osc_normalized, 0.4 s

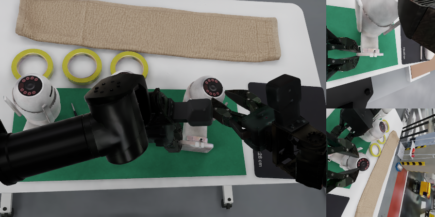R 420 -240 203, 69 33 -64, 44 -90 1, 33. L 358 -166 56, -8 -46 -88, -99 13 2, 10. Camera 152 -3 851, 35 -15 -93, -5 -99 14

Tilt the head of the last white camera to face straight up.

[-0.040, -0.062, 0.001, -0.037, -0.018, 0.042, 0.54, 0.000, 0.000, 0.000, 0.000, 0.000, 0.000, 0.30]
